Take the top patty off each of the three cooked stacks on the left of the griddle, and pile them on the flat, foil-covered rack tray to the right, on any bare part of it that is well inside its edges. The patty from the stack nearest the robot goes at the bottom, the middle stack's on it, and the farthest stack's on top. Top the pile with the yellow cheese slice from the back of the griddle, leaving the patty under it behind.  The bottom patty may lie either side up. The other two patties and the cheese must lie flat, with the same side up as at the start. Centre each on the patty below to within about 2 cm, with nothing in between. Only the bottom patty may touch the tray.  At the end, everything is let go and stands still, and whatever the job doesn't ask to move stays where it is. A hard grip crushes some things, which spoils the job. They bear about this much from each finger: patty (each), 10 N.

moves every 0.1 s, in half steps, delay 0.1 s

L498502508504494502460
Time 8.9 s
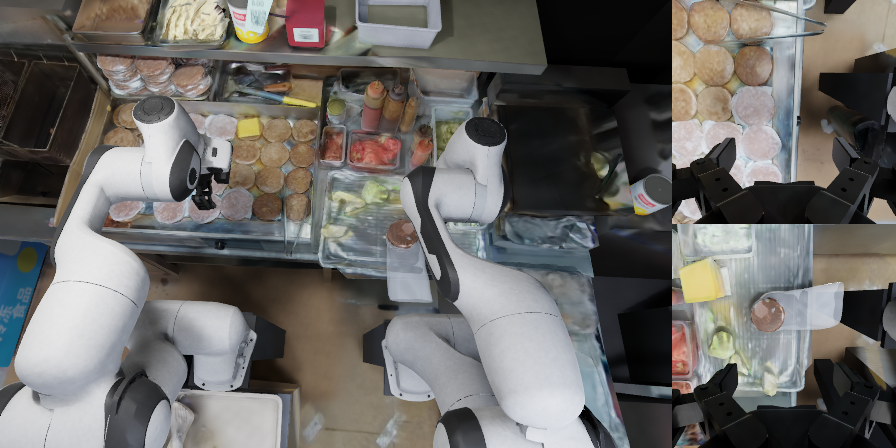C571 R562714333499600500495500400085e559631214 L424713342501600501498501400085e419630223

L497506516508488502460
L493512530514478503460
L488520539520470505474
L480532547524462505490
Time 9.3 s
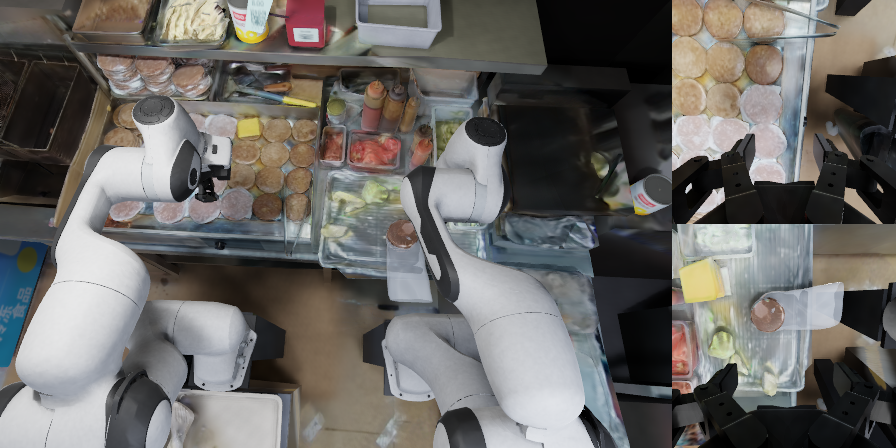C571 R562714333499600500495500400085e559631214 L424713346501600507505507400048e419630223

L475538553526458507500
L469544555526456509500
L465546556525454511500
L461548556525454513500
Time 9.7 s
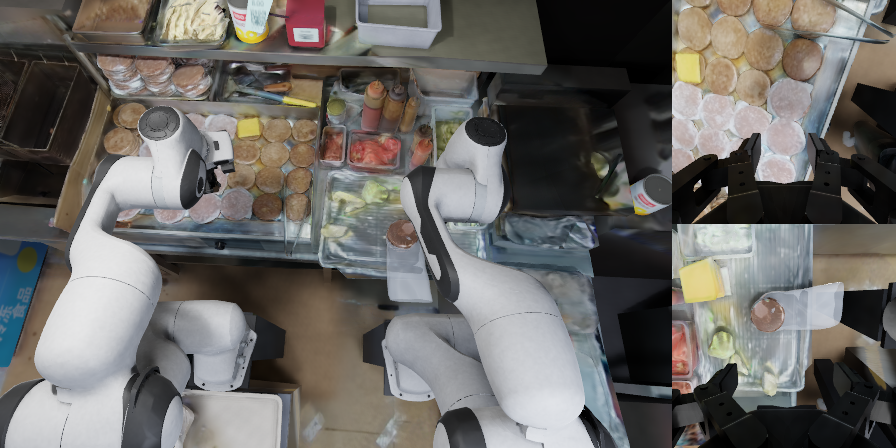C571 R562714333499600500495500400085e559631214 L422716354496598521525522406042e423629224

L457550556525454515500
L454552550525454517500
L450552546525454517500
L444554533525456519500
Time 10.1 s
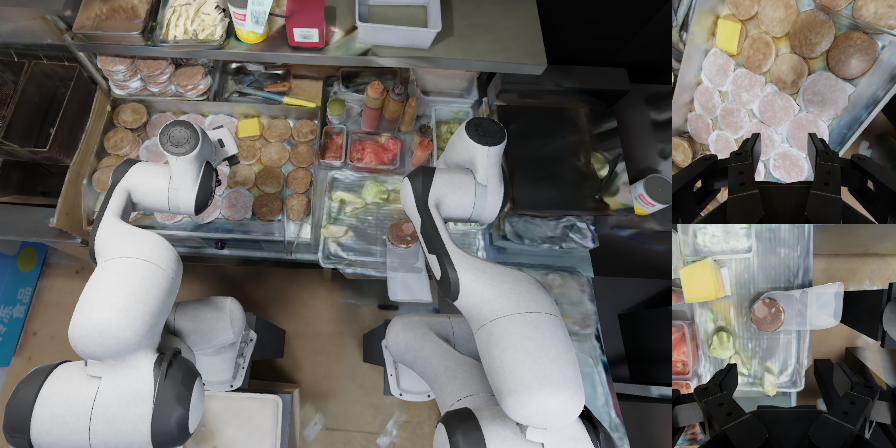C571 R562714333499600500495500400085e559631214 L416721363482593533545538419042e431628230

L441556525525456521500
L433558517525458521500
L429560511523458523500
L422560506521458525500
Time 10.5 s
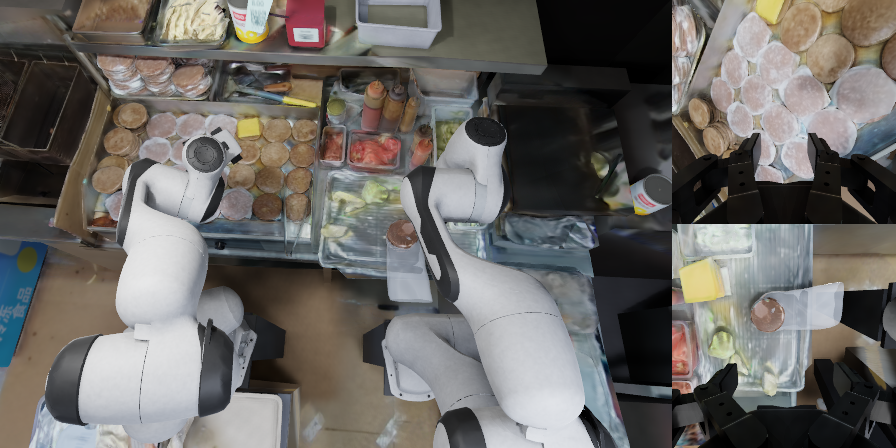C571 R562714333499600500495500400085e559631214 L408727368464584540556554437042e442627239

L416560504521456525500
L408560504519456527500
L398554501519456531500
L386546504518456535500
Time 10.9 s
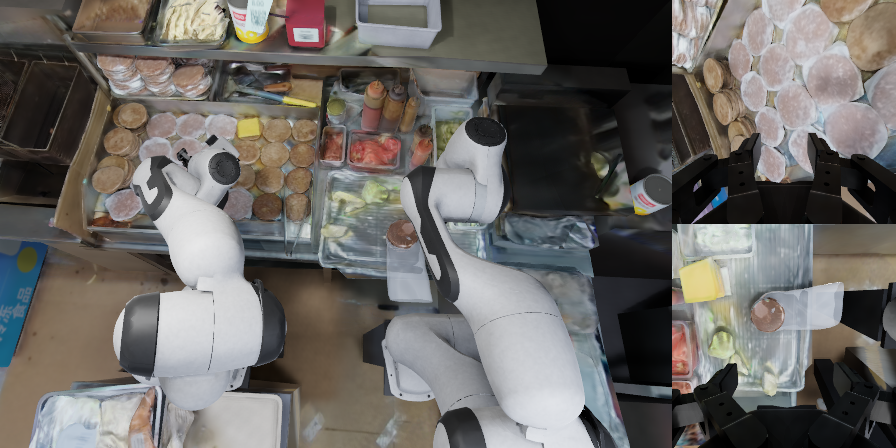C571 R562714333499600500495500400085e559631214 L397737369447576538562565457042e458632254

L378542506518458541500
L365546508516458545500
L355550507514460549500
L345558511512464549500
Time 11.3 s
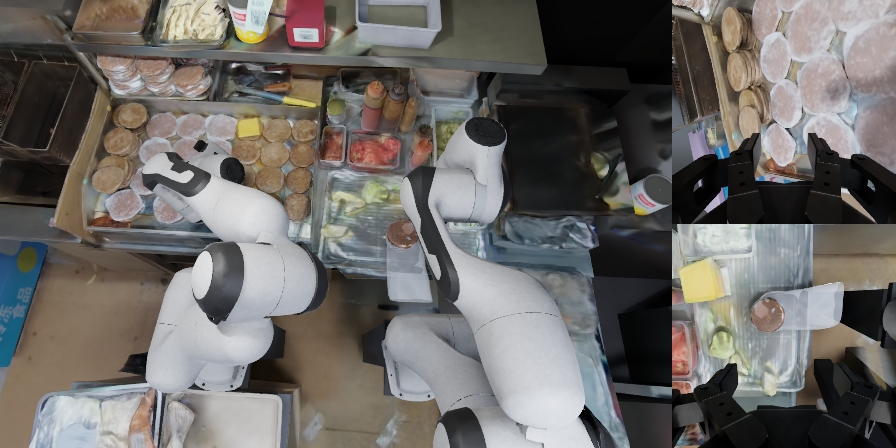C571 R562714333499600500495500400085e559631214 L381747370429565529560576477042e473645275

L341562514510468547500
L339570518508476542500
L341576524508484538500
L354578529506492532500
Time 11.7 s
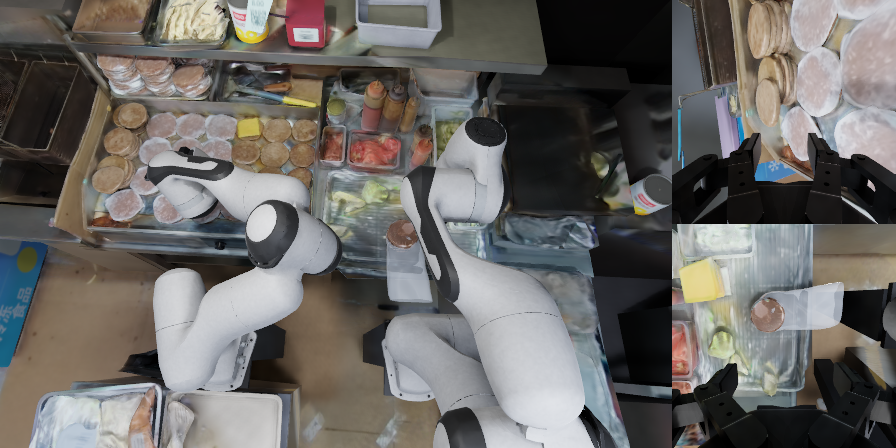C571 R562714333499600500495500400085e559631214 L359758370415550518549587490042e481669298

L366580532505498526500
L386564531503502522500
L402550531503504518500
L425530528503504516500
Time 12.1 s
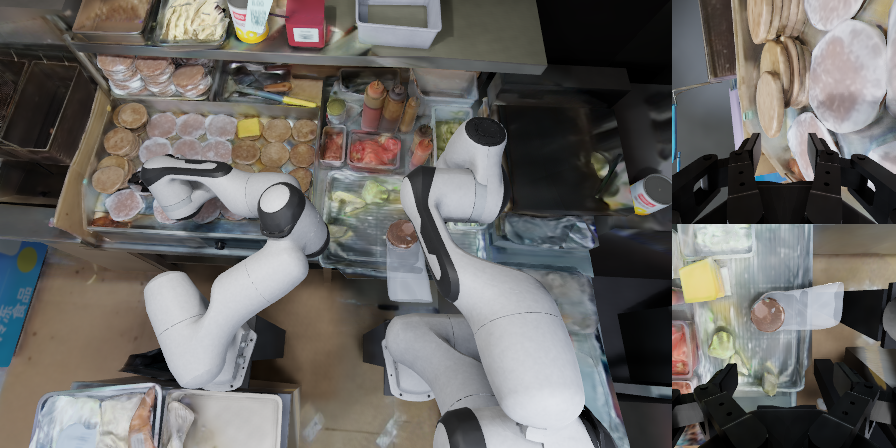C571 R562714333499600500495500400085e559631214 L340770372410541515540591492042e478693314

L441516525503502514500
L463506520504502510500
L479504515504502506500
L489502512
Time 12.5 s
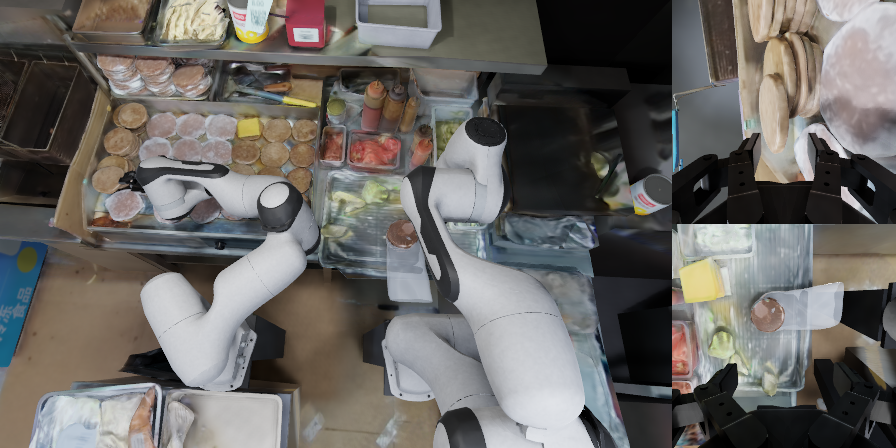C571 R562714333499600500495500400085e559631214 L332773374408536516535593492042e474704319

L492502508
L492502506
L492502506
L492502504
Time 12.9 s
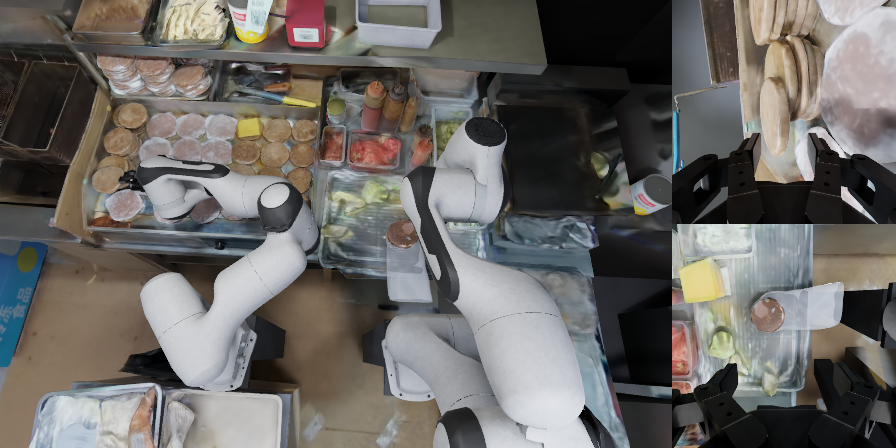C571 R562714333499600500495500400085e559631214 L332773375408535517534594492042e474705319

L492502504
L494504502
L496502502
hold
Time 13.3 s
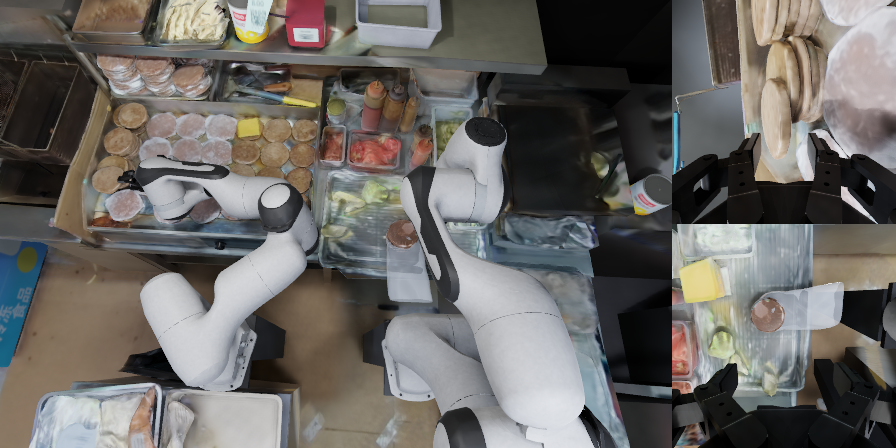C571 R562714333499600500495500400085e559631214 L330773375408534517533594493042e474707319

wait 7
L494500500
L488500501
L472500507
L455500510
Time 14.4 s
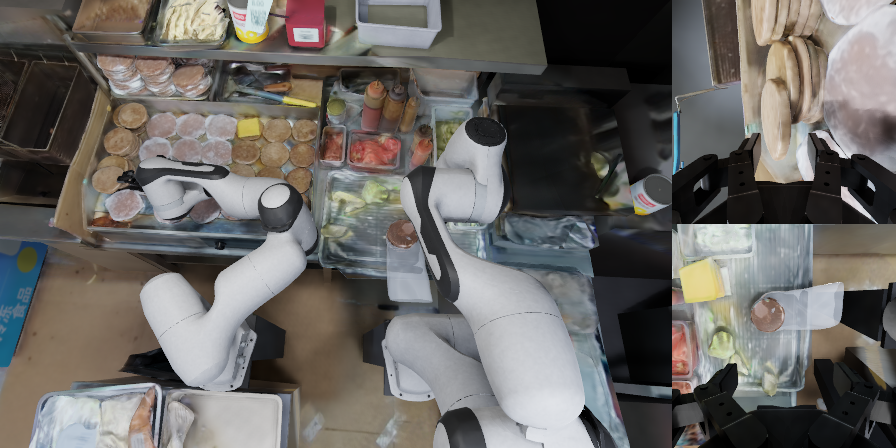C571 R562714333499600500495500400085e559631214 L330773376408534517533594493042e473708320

L451498514
L451496518
L461494516
L471494515496504504500
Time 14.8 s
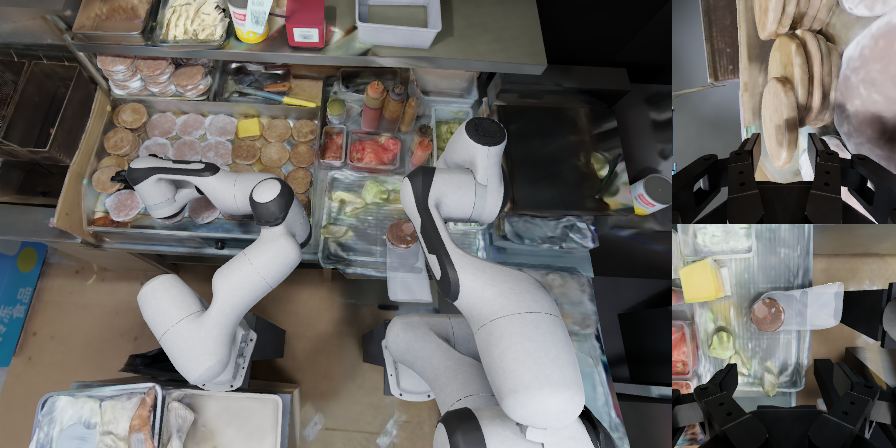C571 R562714333499600500495500400085e559631214 L324774376408535516535593496042e468708324

L481486511496504504500
L488478507496504504500
L490472504496504504500
L490470502496504504500
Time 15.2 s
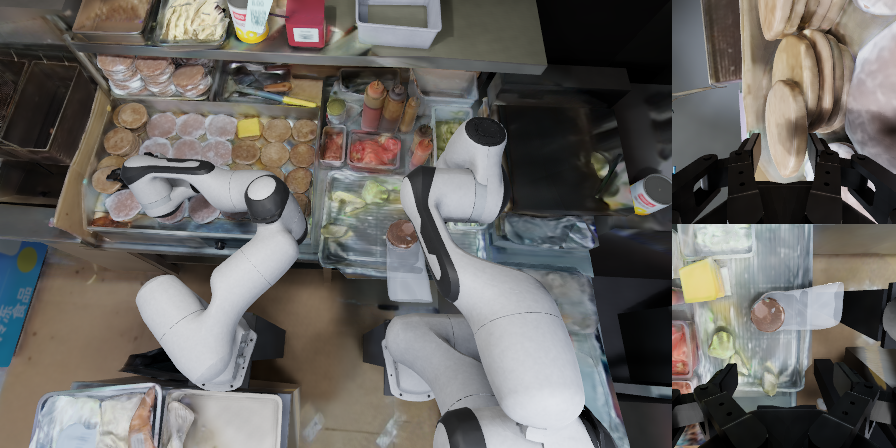C571 R562714333499600500495500400085e559631214 L321773377408535517535594496042e466708325

L490470500496504504500
L490470496494502502500
L492478498496502506488
L496486502496502506488
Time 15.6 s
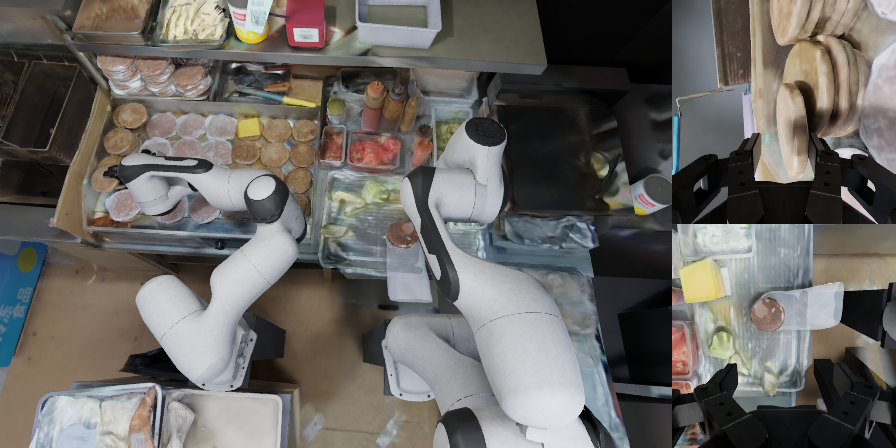C571 R562714333499600500495500400085e559631214 L320770379408534518534594496042e465708326

L496492502496502508488
L494492504496502510500
L494492506495502512500
L492492506497502512500
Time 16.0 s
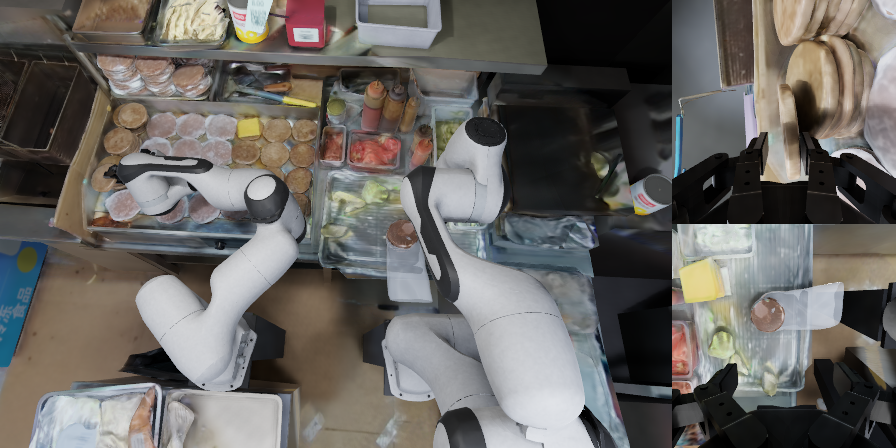C571 R562714333499600500495500400085e559631214 L320769379408534518533594496030e465708326

L494492506498500510486
L496492504498500510486
L498492502498500508487
L498492500498500508500
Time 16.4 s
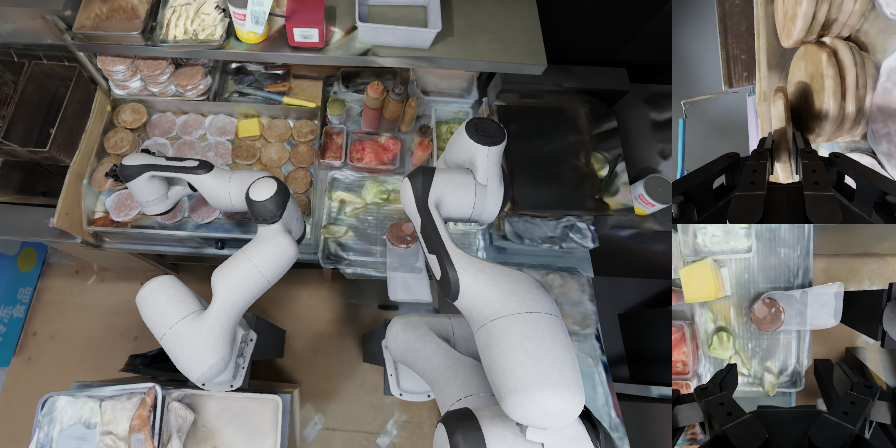C571 R562714333499600500495500400085e559631214 L319769380407532518532595496016e465710325

L498492498498500508500
L498492498498500508500
L500494500498500506500
L500496500
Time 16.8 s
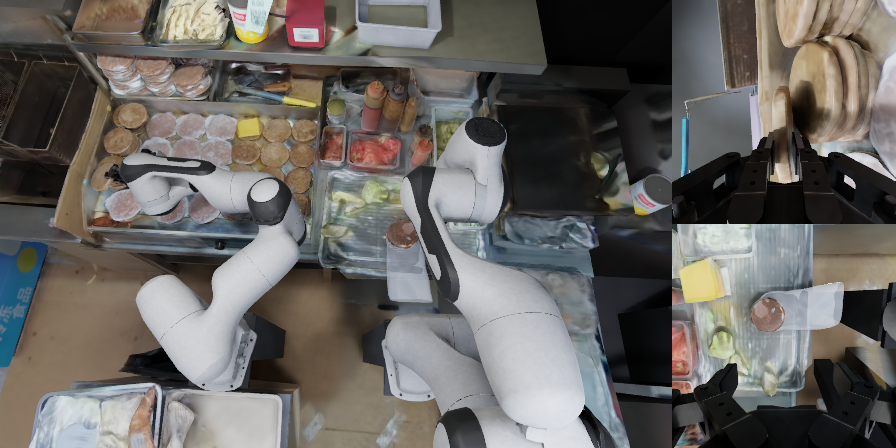C571 R562714333499600500495500400085e559631214 L319769379406530518530595495016e466712325

hold
hold
L504496498502500508500
L508494494505500518500
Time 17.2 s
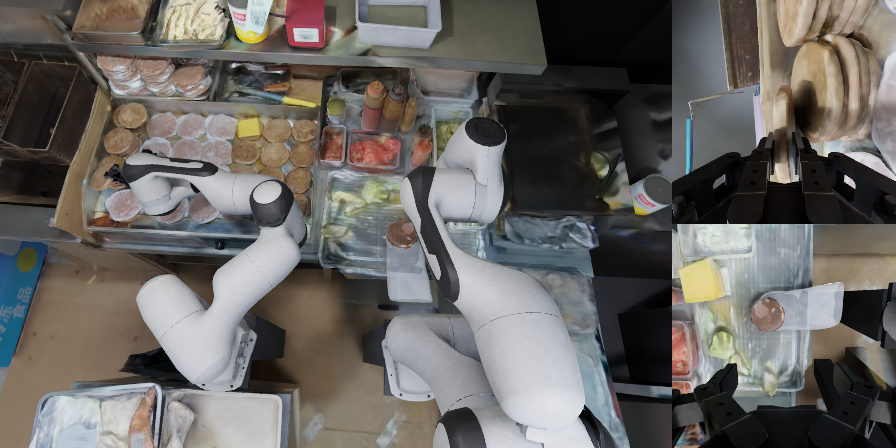C571 R562714333499600500495500400085e559631214 L319769379406529518528596494016e467714324

L520480493505500522500
L530470491503500522500
L543452486503502516500
L549436478503500512500
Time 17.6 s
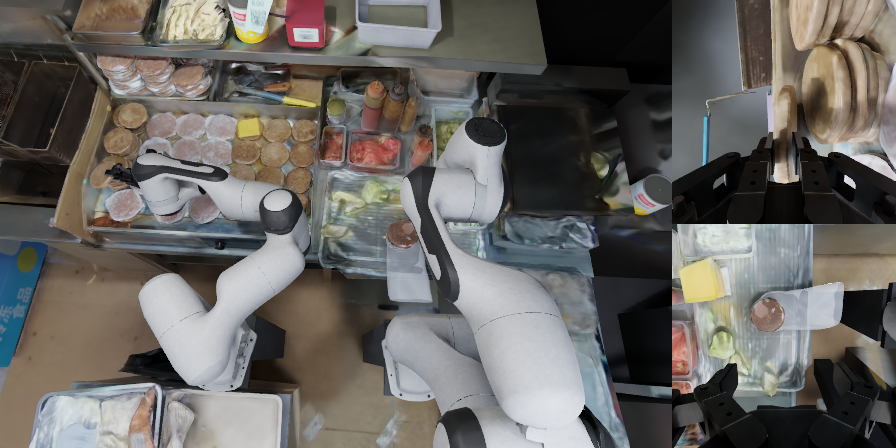C571 R562714333499600500495500400085e559631214 L321766380404519518519598496016e471719320

L553426473
L554422469
L540448470
L526476469496496492500
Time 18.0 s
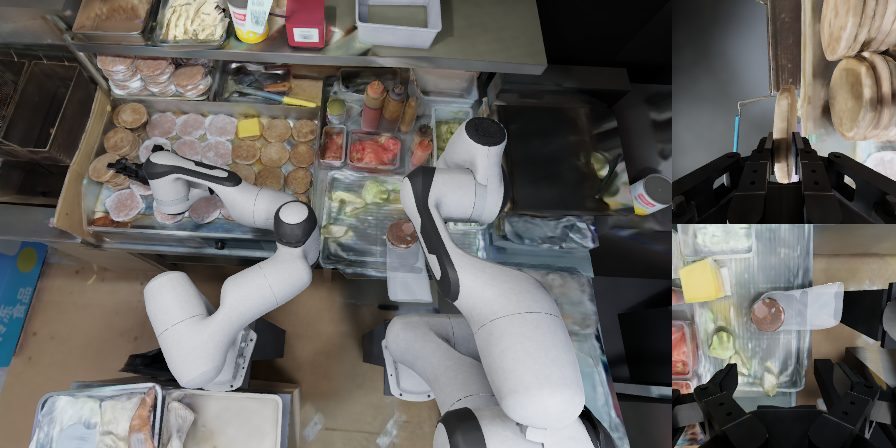C571 R562714333499600500495500400085e559631214 L328754380403511520511599498016e478720313

L512500469495494488500
L503510472495494488500
L501512474495494488500
L501512476494496490500
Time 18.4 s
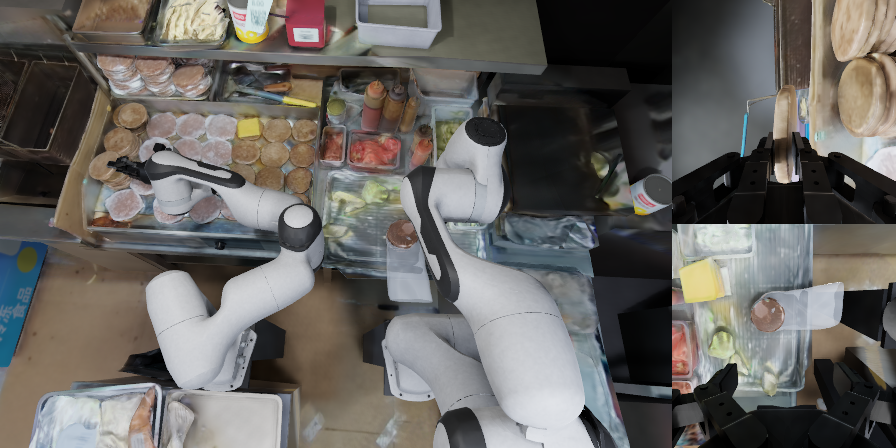C571 R562714333499600500495500400085e559631214 L330751379403511520511599499016e480718311

L501512480494496490500
L503514486496498490500
L504514494498498492500
L504512500498500494500
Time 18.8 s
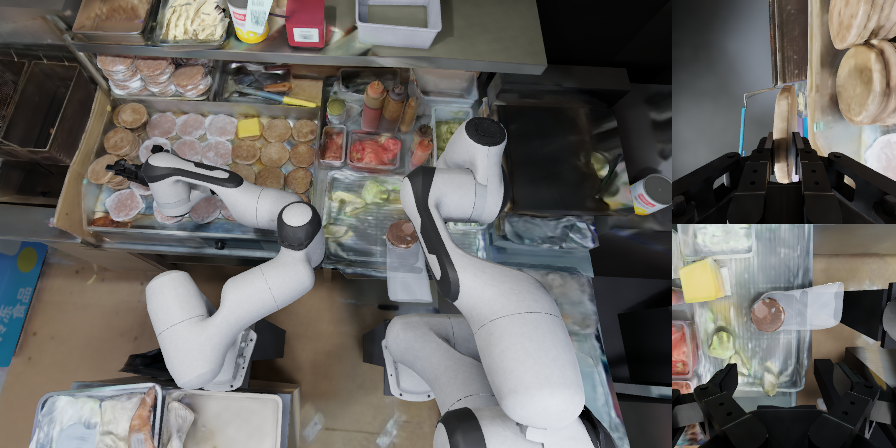C571 R562714333499600500495500400085e559631214 L330752376403513518513599497016e480715311

L504508504
L502504504
L500502504
L498500504
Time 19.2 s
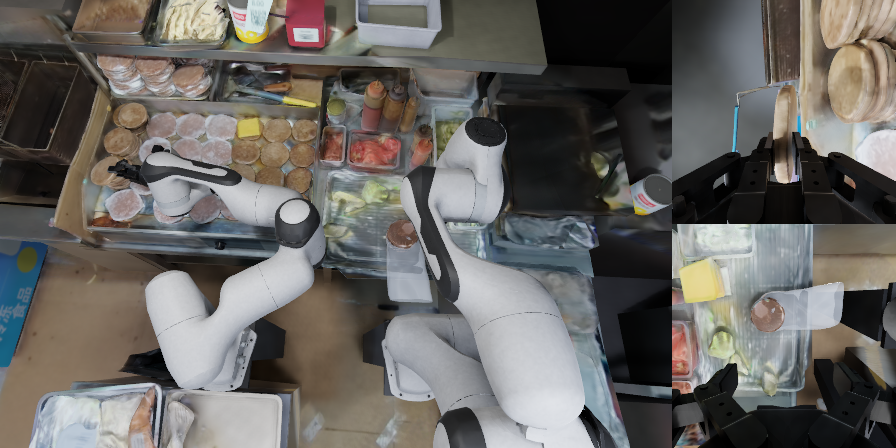C571 R562714333499600500495500400085e559631214 L331753376403517517516599497016e480712312

L498498504
L498498504
L498496504
L496496504
L498496504
L498496504
L498496504
L498496504
L498498504
L500498504
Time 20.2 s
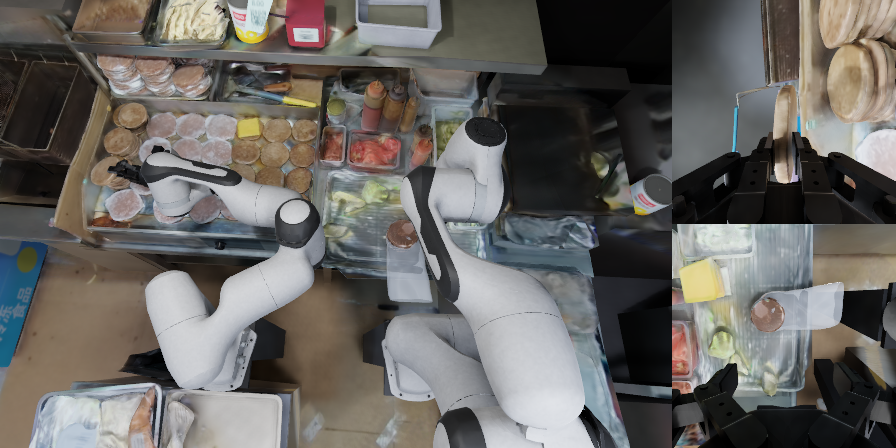C571 R562714333499600500495500400085e559631214 L331753376403516518516599496016e480712312

L500498504
L502498504
L502498504
hold
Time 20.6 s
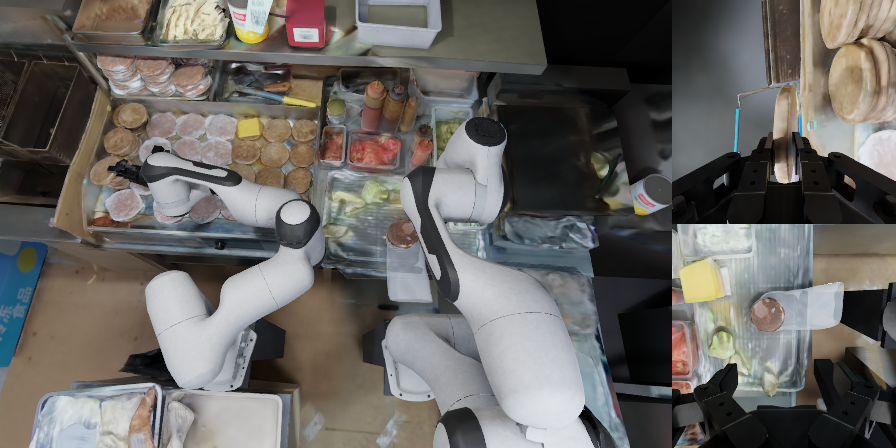C571 R562714333499600500495500400085e559631214 L330753376403516518515599496016e480713312

hold
hold
hold
hold
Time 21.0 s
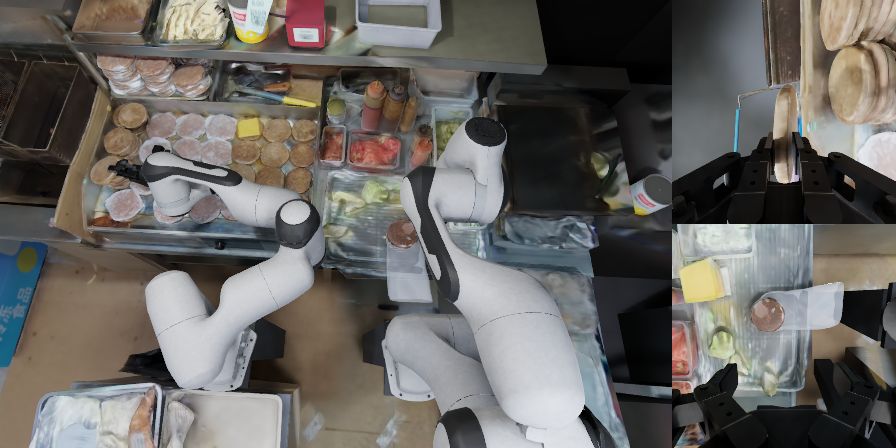C571 R562714333499600500495500400085e559631214 L331753377403516518515599496016e480713312

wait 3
L516496499502504500500
L530492499502506500500
L560484499502514502500
L586474496500520502500
L617464492502526504500
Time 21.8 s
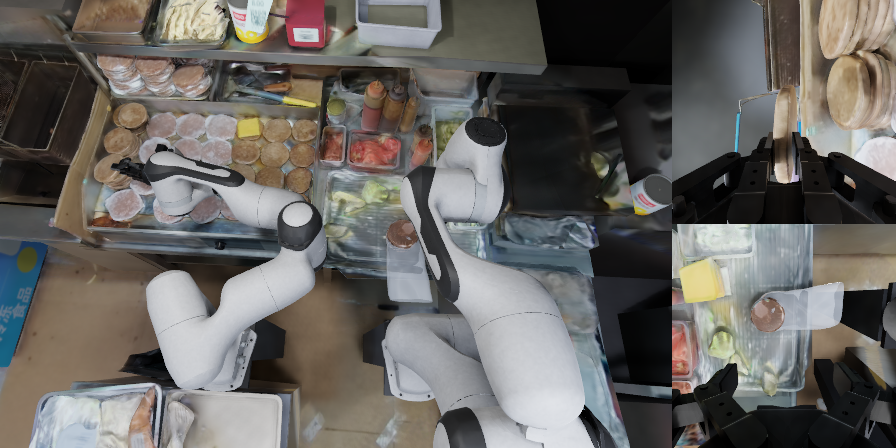C571 R562714333499600500495500400085e559631214 L334753379404516522515599496016e483713309

L635454486502530506500
L653450483502534506500
L663448484504536506500
L667452484504538506500
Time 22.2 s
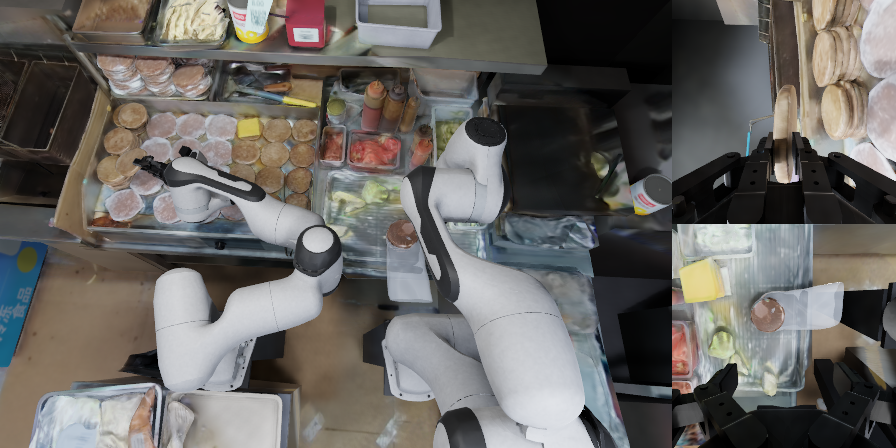C571 R562714333499600500495500400085e559631214 L354748381408514536513599494016e492713293

L669456486504538506500
L667464488502538504500
L665472488502536502500
L661480490500536502500
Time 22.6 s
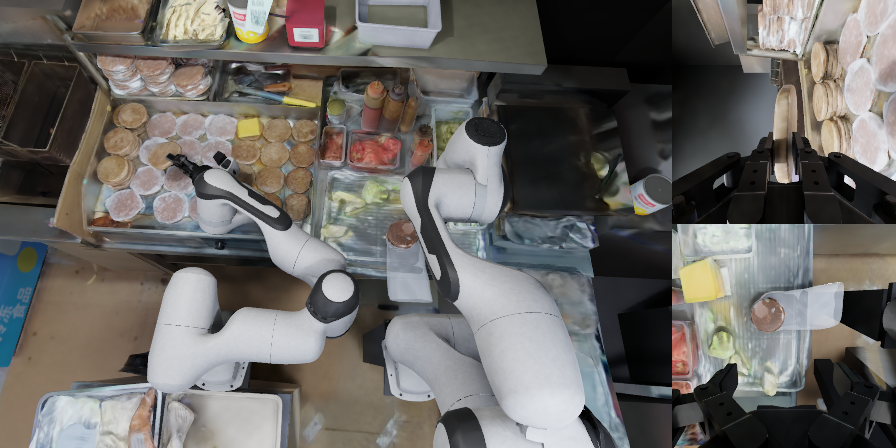C571 R562714333499600500495500400085e559631214 L382742382417511555509599494016e500713268

L659486492498534500500
L658492496498530500500
L656496500496528500500
L658498502494528500500
